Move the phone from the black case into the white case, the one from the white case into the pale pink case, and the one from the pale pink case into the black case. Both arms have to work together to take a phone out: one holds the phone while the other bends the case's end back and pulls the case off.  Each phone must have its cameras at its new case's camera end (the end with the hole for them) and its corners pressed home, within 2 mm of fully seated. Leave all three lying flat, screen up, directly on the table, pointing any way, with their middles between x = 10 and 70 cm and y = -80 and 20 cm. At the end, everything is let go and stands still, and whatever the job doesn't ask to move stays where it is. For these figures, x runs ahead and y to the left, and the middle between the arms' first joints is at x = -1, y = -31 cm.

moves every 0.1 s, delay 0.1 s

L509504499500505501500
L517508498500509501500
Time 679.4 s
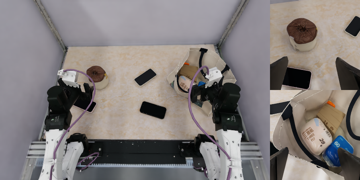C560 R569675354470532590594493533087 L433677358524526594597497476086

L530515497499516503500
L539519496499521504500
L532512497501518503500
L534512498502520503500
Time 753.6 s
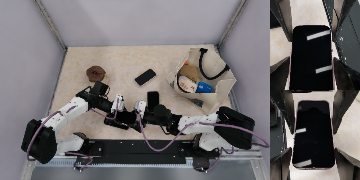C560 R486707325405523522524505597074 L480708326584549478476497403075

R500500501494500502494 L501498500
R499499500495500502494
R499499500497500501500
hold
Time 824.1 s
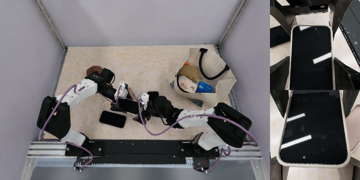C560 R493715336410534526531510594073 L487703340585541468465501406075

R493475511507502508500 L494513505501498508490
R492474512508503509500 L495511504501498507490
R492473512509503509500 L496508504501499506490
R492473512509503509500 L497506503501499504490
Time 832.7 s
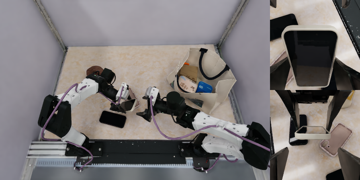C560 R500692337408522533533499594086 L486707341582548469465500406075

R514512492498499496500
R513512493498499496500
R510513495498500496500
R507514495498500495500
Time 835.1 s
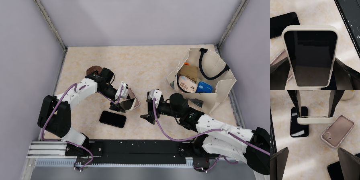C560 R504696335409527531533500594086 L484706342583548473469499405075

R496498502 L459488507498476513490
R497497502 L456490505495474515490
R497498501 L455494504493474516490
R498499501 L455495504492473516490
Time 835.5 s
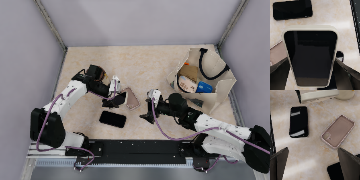C560 R503697335409527532533500594086 L473699347583555492491500400075

L455494506493473516490
L455489508495473516490
L454487510497472516490
L454487511497472516490
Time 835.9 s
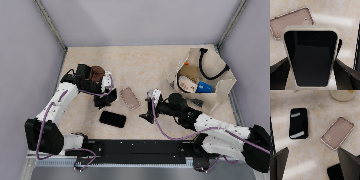C560 R503696336409525532533500594086 L461697349575565509517494402075

L453492510495472516490
L453495511494472515490
L452501511494472514490
L451506511493471514490
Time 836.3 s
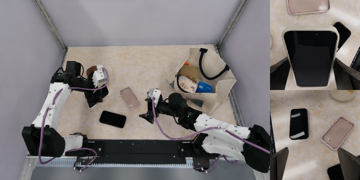C560 R503696336409525532533501594086 L448694353563574524542494409075

L451512511492471514490
L451515512492471513490
L452520513491472512490
L452524514491472512490
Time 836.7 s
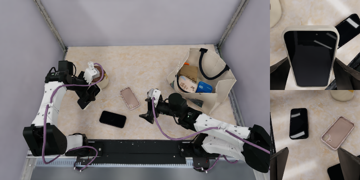C560 R503696335409525532533501594086 L435697355548582531564491424075

L464519513494479510490
L465522513495480509490
L463525513494479509490
L466523511495481508490
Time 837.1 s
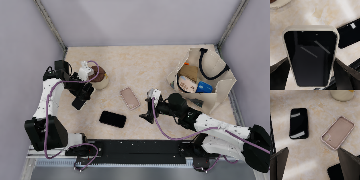C560 R503696335409525532533501594086 L425702358537587532579490439075

L464529510493479509490
L463530509492478509490
L467526507493481509490
L463529508492479509490
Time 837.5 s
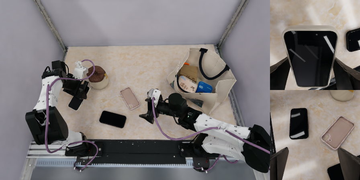C560 R503696335409525532533501594086 L417709361528591531588489455075

L462529508492478509490
L466525507494481509490
L463526508493480510490
L461525509493479511490
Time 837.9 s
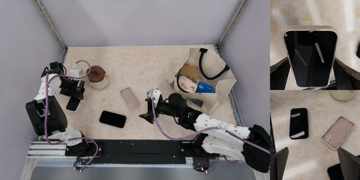C560 R503696335409525532533501594086 L408717362520595526595488471075

L465521508494481510490
L464521509495481510490
L467518510496483510490
L469517511497484510490
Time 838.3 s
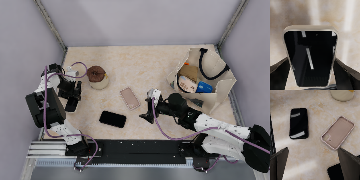C560 R503696335409525532533501594086 L401725363513597520599490487075

L474513508498488509490
L481512505499491508490
L485511504500493508490
L487512503500495507490
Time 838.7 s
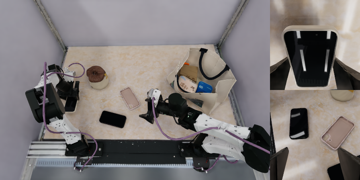C560 R503696335409525532533501594086 L396730365509598519600492496075

L488514501499495507490
L490512498498496506490
L491512495498496506490
L492513494497496506490
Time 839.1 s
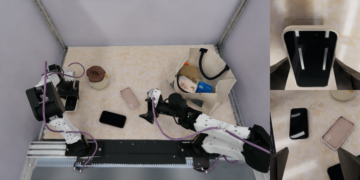C560 R503696335409525532533501594086 L395732367507598520600493498075

L492515493497496506490
L492516493497497506490
L493513493497497505490
L493509494498497505490
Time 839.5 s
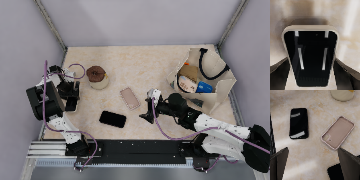C560 R503696335409526532533501594086 L395735367507598520600493498075

L492507495498497505490
L492506494498497505490
L493506493498497505490
L494506493497497505490
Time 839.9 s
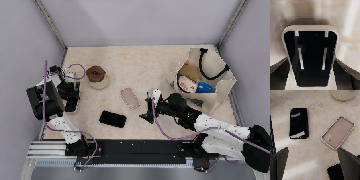C560 R503696335409526532533501594086 L395735367506598520600494499075

L494505494497497505490
L495502497499498504490
L497501499
hold
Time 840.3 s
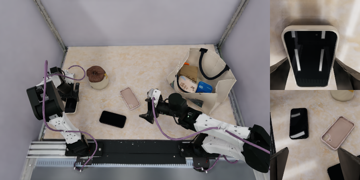C560 R503696335409526532533501594086 L393737366502598518600498501075

hold
L501498501
L501498501
L501498501
L501498501
L501498501
L501498501
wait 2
L501498500500500500514
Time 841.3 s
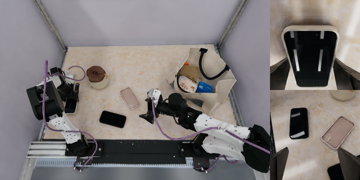C560 R503696335409526532533501594086 L393737365501598518600499501075

L500498500500500500512
L500492499500500500511
L500486499
L500476500
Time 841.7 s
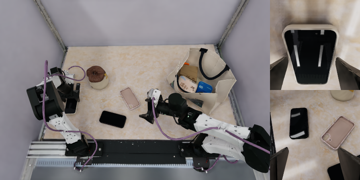C560 R503696335409526532533501594086 L393737365501598518600498501086

L500468502
L500458502502500500500
L501452499504500499500
L502462496511501499500
